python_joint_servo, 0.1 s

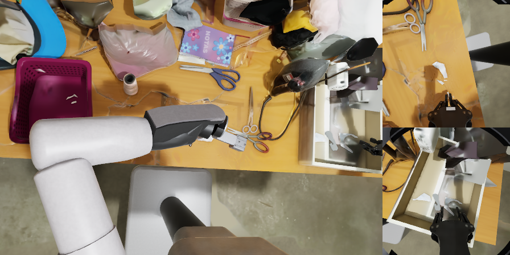R joints 77 98 -94 -71 53 28 45, 369 -643 135, 48 5 -88, 25 -97 8, 40. L joints -89 25 112 -101 -32 55 -48, 352 46 49, -1 0 -100, -97 24 1, 4. Camera 262 210 862, 14 -21 -97, 6 -97 22
right.servo_j([1.349, 1.705, -1.646, -1.241, 0.919, 0.494, 0.782])
right.gripper.move(0.040)
left.servo_j([-1.547, 0.433, 1.956, -1.757, -0.551, 0.959, -0.846])
left.gripper.move(0.004)

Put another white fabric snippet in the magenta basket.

right.gripper.move(0.039)
left.servo_j([-1.561, 0.429, 1.968, -1.758, -0.565, 0.953, -0.834])
left.gripper.move(0.000)
